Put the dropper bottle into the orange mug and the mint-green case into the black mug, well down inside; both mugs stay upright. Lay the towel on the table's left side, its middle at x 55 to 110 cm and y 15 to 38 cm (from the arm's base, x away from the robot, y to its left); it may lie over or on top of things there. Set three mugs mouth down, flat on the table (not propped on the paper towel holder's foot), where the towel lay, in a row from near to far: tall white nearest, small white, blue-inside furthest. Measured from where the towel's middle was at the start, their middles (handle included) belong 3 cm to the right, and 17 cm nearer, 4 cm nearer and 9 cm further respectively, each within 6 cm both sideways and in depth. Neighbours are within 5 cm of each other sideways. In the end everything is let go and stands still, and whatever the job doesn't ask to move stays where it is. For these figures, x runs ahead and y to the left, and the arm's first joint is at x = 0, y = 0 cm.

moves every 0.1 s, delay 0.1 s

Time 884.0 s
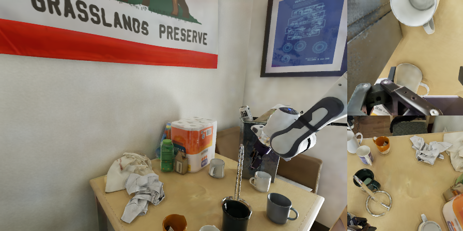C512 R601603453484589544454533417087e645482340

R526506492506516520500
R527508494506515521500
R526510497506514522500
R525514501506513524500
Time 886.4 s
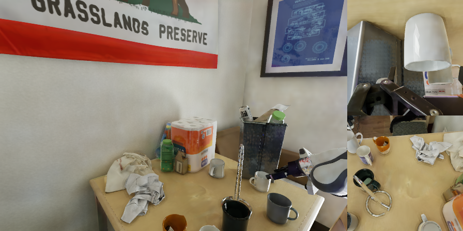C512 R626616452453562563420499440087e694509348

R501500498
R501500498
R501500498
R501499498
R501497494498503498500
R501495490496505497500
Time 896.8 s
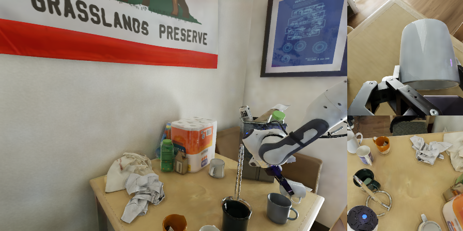C512 R642626434562578490485499401077e648502358

R500517500
R499516502
R498514503
R498512503
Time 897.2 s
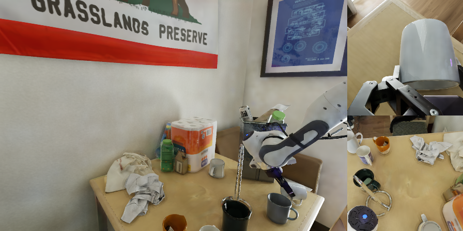C512 R643628433562577489485499401077e648503358

R498511504
R498510504502499501514
R498510504501499501510
R498508502501500501510
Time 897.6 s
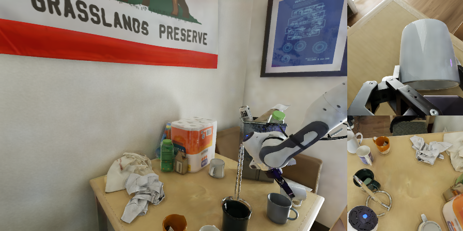C512 R642629434562578490485499401079e648503359

R498505502500500501506
R498503501
R499502501
R499502501
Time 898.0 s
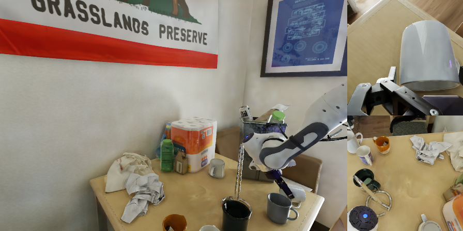C512 R642630434562578491486500401087e648504359

hold
hold
hold
hold
hold
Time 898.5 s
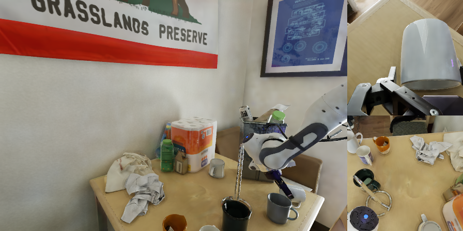C512 R642631434562578491485500401087e648504359

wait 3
R499496500
R498493500
R497489500
R497486499
R496482497
R496478496
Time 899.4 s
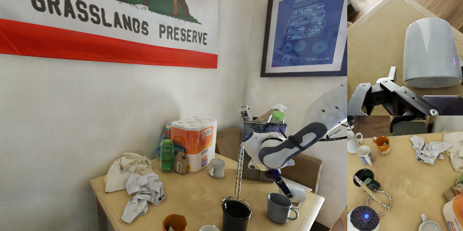C512 R641630436562578492486501401087e648504359

R495472495
R494468493
R493463492
R492460491
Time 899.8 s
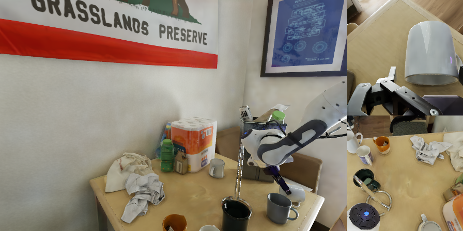C512 R640626437562578493486502401087e647502358

R493459490498501502500
R494460489499500505500
R499467487500500510500
R504474484500500513500
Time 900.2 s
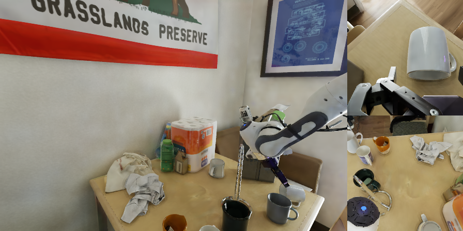C512 R637616438560580494486503401087e647498355

R510483482501500518500
R514488481501500520500
R516491480502499522500
R515491479502499523500
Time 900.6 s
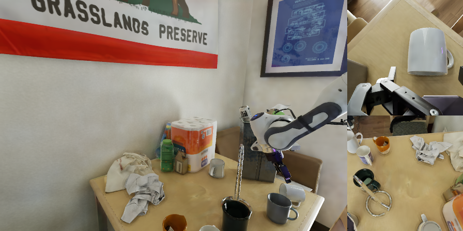C512 R638613438546589496485503401087e654491350

R515492478502499524500
R515493478503499524500
R515495479503499525500
R515497480503499525500
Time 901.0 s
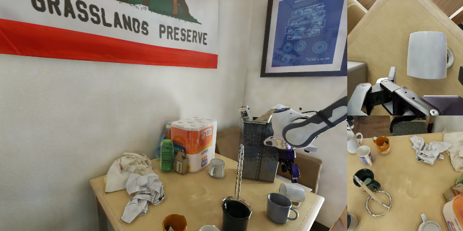C512 R643613437522597499485503401087e664485343

R515498481502499525500
R515499482502499525500
R514501484503498526500
R513502486503498526500
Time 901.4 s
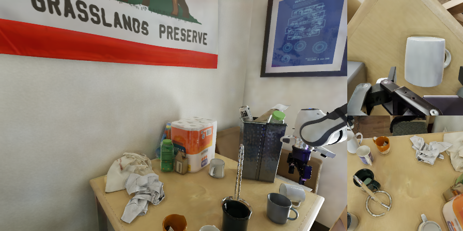C512 R649613435497600502484501401087e674483337

R510505489503498527500e544509485
R507507492503498528500e549518488
R504508495503498527500
R501508497504498526500
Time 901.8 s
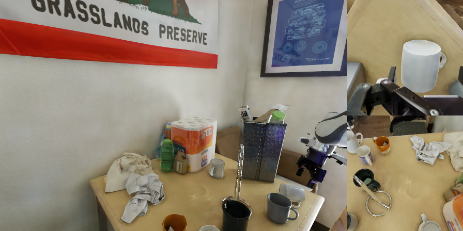C512 R656615432473596504485500401087e686486333

R498506499504499523500
R496503502504499521500
R493499504503499515500
R490496504502499511500
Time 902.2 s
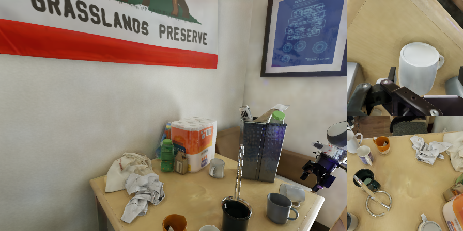C512 R659619431455589506485499401087e697492331

R489493503501499507500
R489491501501498505500
R491490499501498504500
R492491498501498503500
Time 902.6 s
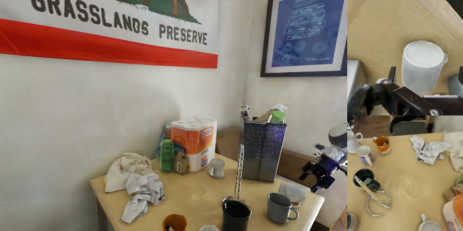C512 R658619432451587507485500401087e701496331

R495493497
R498496496
R500499496
R500500496
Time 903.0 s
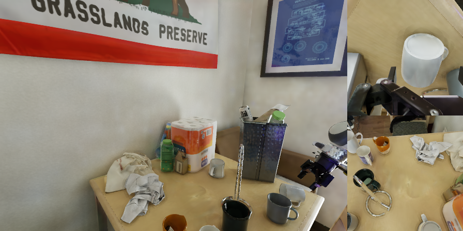C512 R656617432449586508486500401087e701496330

R499501497
R499501498
hold
hold
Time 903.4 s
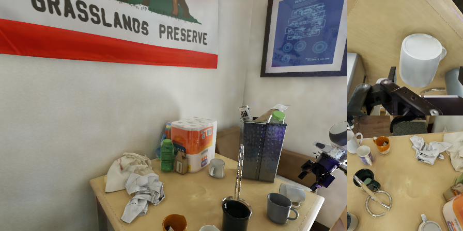C512 R656617431448585507486500401087e702496330

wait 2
R495511501500504500500
R490521502500507500500
R485530503500507500500
R483536505499506499500
R483535506499504499500
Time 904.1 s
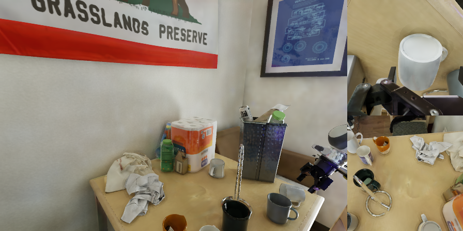C512 R654621431448585509483500401087e702497331

R485532508500503499500
R490526509
R494523509500502498500
R498517509500502497500
